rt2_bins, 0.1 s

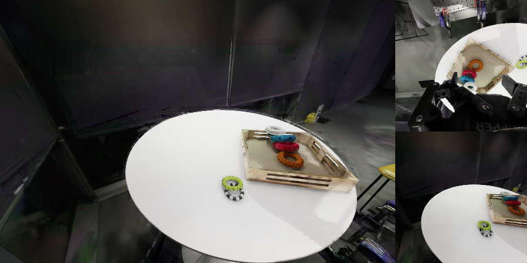R 312 35 327, 15 -6 -99, 19 98 -3, 87. Camera 276 548 381, 77 -42 -48, -50 -87 -4

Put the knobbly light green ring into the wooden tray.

0 137 142 118 128 130 121 0
